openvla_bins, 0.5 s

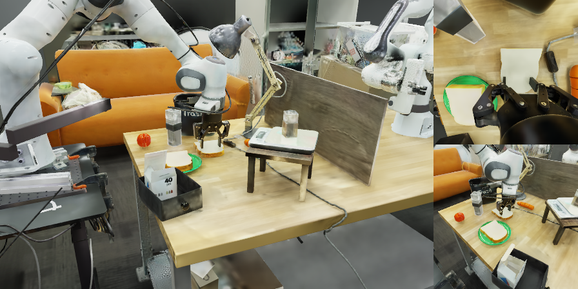R -25 3 1438, -6 86 50, 96 -9 26, 67. Camera 576, 0 -93 -38

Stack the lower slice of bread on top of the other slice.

131 129 118 159 124 137 255
